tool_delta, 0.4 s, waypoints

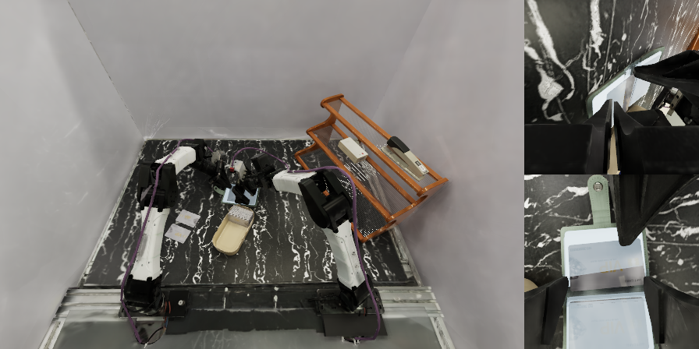R -89 786 524, -79 58 18, 22 1 97, 85. L -137 793 563, 77 64 -1, 64 -77 0, 0. Camera 812, 1 79 62, 100 -1 0

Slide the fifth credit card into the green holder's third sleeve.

R501501496501499499507 L497499504501499500500
